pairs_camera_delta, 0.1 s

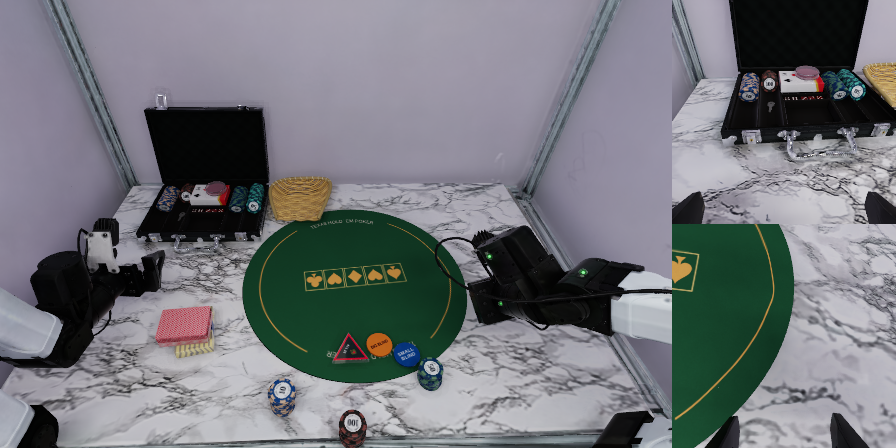R 274 125 671, 3 13 99, 97 -25 1, 51. L -398 64 749, 7 -46 89, 100 3 -6, 95. Camera 637, 1 -76 -65

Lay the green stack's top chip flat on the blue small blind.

R: position x=-28 y=+29 z=-22 rotation rx=-14.5 ry=-1.3 rz=-2.8 grip=-1
